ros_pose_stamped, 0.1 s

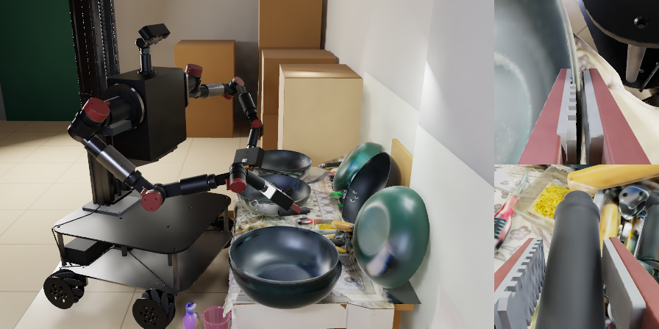R 594 -16 140, 59 51 -62, 67 -74 4, 28. L 271 300 80, 1 -68 -73, -91 30 -29, 3. Camera 978 -1620 909, -32 88 -34, 94 34 0
right_pose: {position: {x: 0.5938, y: -0.0159, z: 0.1398}, orientation: {x: -0.837, y: -0.332, z: -0.411, w: 0.142}}
right_gripper: {position: 0.0283}
left_pose: {position: {x: 0.2710, y: 0.3001, z: 0.0802}, orientation: {x: 0.506, y: -0.782, z: 0.309, w: 0.194}}
left_gripper: {position: 0.0032}

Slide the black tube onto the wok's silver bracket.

right_pose: {position: {x: 0.5415, y: -0.0324, z: 0.1488}, orientation: {x: -0.808, y: -0.423, z: -0.372, w: 0.172}}
right_gripper: {position: 0.0000}
left_pose: {position: {x: 0.2727, y: 0.3016, z: 0.0812}, orientation: {x: 0.510, y: -0.779, z: 0.309, w: 0.194}}
left_gripper: {position: 0.0000}
